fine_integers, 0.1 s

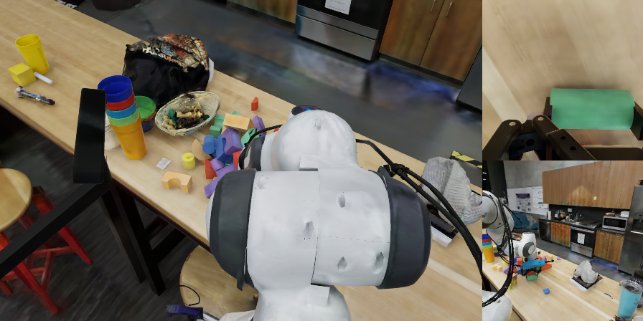R 401 118 18, -1 0 -100, -76 65 0, 71. Camera -205 -21 860, 62 30 -73, 42 -91 -2
40117,11771,1778,13172,-28430,-18,7107

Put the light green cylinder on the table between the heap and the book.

40186,11475,2916,13188,-28481,-5,3129
